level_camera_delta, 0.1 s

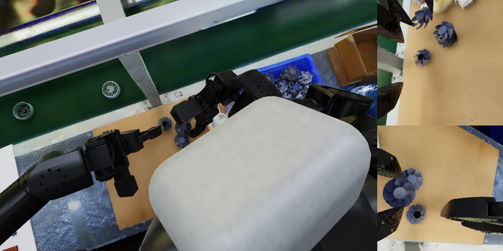R -17 760 112, -41 87 -27, -57 -1 82, 50. L -133 745 100, 27 90 36, -94 32 -11, 70. Camera 847, 0 99 15, 100 0 0

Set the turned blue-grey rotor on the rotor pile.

R498501498501499499496 L502512507492503517501
